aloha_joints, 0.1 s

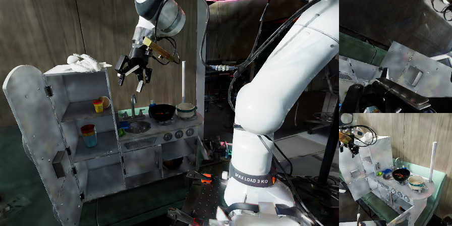R joints 3 -32 -12 -141 18 119 -2, 433 7 312, 23 36 -91, 20 89 40, 90. Camera 17 516 418, 42 -85 -31, -90 -43 -4
[0.053, -0.562, -0.202, -2.457, 0.319, 2.081, -0.028, 1.00]

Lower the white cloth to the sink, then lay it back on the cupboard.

[0.024, -0.488, -0.275, -2.258, 0.397, 2.008, 0.080, 1.00]
